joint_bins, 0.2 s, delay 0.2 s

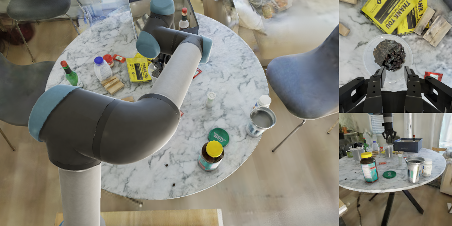R joints -199 -58 79 -111 -90 -74, 699 -98 151, 0 0 -100, 82 -58 0, 34. Camera 60 -114 943, 46 0 -89, -1 -100 0

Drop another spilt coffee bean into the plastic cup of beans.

125 112 152 120 128 159 102
